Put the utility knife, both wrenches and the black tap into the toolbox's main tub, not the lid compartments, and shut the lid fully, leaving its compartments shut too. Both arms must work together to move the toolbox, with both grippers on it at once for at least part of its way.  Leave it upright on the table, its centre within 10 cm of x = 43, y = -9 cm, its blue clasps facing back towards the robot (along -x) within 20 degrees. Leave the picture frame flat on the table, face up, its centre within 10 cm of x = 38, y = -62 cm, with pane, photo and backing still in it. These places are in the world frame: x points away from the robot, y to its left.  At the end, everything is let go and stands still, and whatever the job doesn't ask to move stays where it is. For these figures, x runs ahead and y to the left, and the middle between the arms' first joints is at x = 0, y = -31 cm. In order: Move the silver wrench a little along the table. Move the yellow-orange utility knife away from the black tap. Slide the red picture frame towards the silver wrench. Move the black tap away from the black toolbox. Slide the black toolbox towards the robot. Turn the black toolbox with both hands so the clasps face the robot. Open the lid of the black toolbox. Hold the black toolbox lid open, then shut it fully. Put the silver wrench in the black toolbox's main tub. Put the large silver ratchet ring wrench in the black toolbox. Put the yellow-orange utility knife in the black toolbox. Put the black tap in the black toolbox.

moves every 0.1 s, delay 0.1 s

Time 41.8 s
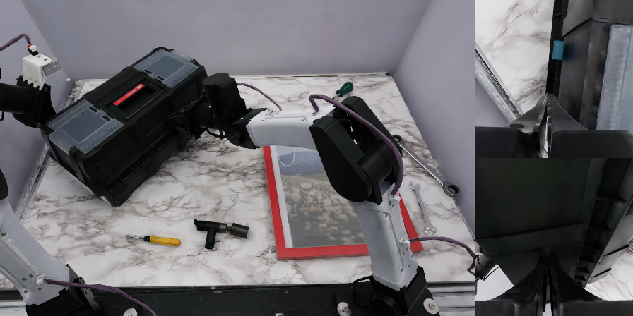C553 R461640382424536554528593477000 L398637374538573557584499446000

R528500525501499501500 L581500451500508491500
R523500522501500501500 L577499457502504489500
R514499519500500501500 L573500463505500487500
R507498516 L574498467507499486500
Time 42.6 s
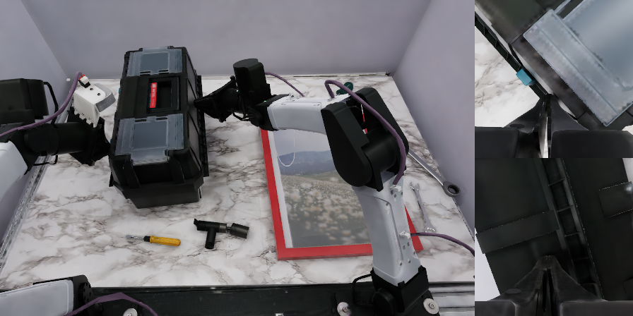C553 R476642400430538560527593473000 L439634351546559567581503441000

R469492493498489502500 L562488498514496484500
R467492488498488502500 L551488502513495486500
R468492484498487503500 L537490504509496489500
R469492481499487503500 L527493504507498491500
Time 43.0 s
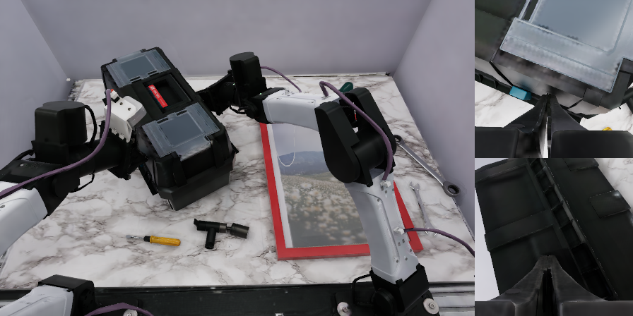C553 R473642405430538561527593474000 L456634347551549571581501441000

R471493478499488503500 L517492506506499493500
R473493476499488503500 L512493507506499494500
R474493475498488502500 L510492507506500494500
R474494475498488502500 L510492507506500495500
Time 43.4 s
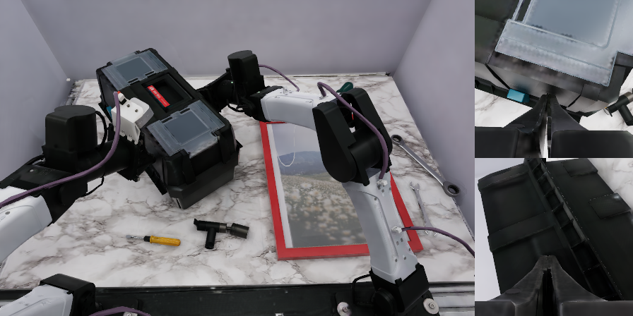C553 R472642406430537561527593474000 L458634347550548572582500443000

R474493475498488502500 L510492507506501495500
R474493475499488502500 L510492507506501495500
R475494476499488503500 L510492507506501495500
R475494475499488503500 L509492507506501496500
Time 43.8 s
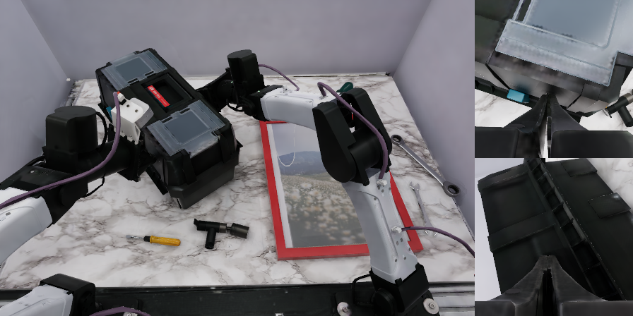C553 R472641406430538560527593474000 L458634347551547572582499443000

R475494475499488503500 L508492507505501496500
R475494475499488503500 L507491507505501496500
R475494476499488503500 L506491507505501497500
R476495476499489503500 L506491507505501497500
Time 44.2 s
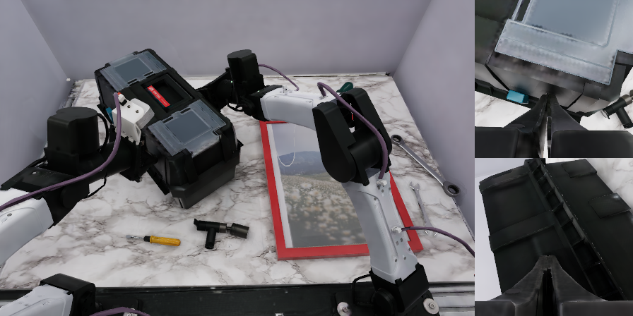C553 R472641406430537560527593474000 L459634347551546572582498443000

R477495476499489502500 L505491507506501497500
R478495477499489502500 L505491507506501498500
R479496477498489502500 L504491507506501498500
R479496477498489502500 L504491507505501498500
